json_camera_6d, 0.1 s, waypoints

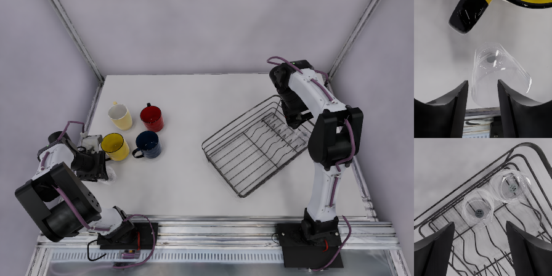R 330 -72 872, 59 40 70, 4 85 -52, 67. L -393 147 855, 12 27 95, 99 -8 -11, 37. Camera 858, -3 -50 -86
{"right": {"position": [0.330, -0.072, 0.872], "rotation": [0.807, -0.337, -0.485, 0.042, 0.852, -0.522], "gripper": 0.067}, "left": {"position": [-0.393, 0.147, 0.855], "rotation": [-0.051, -0.959, 0.279, 0.991, -0.084, -0.106], "gripper": 0.037}}

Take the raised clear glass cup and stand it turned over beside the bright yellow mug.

{"right": {"position": [0.331, -0.059, 0.896], "rotation": [0.816, -0.331, -0.473, 0.049, 0.856, -0.514], "gripper": 0.066}, "left": {"position": [-0.405, 0.130, 0.853], "rotation": [-0.031, -0.974, 0.226, 0.996, -0.048, -0.070], "gripper": 0.036}}
